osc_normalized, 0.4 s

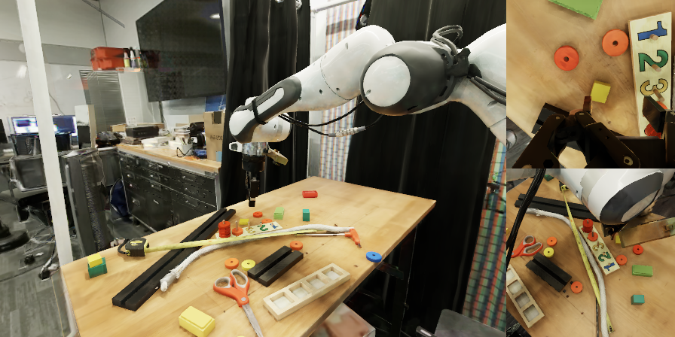R 747 -75 88, 7 6 -100, -81 59 -2, 57. Camera 130 478 406, 71 -66 -24, -69 -73 -4

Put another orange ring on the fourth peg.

[0.125, -0.267, -0.061, -0.002, -0.005, -0.189, -0.37]
